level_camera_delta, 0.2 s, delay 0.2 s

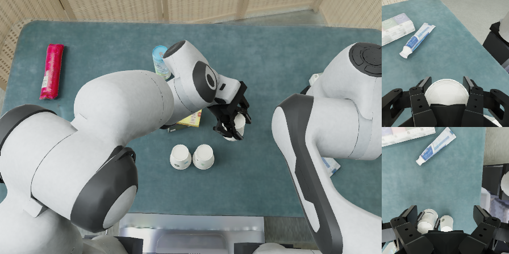R 269 773 266, -1 100 0, -5 0 -100, 85. L 157 947 328, 59 72 -36, -49 -3 -87, 50. Camera 1100, 1 94 33, 100 -1 0

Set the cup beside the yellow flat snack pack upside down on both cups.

L439482464502498496499
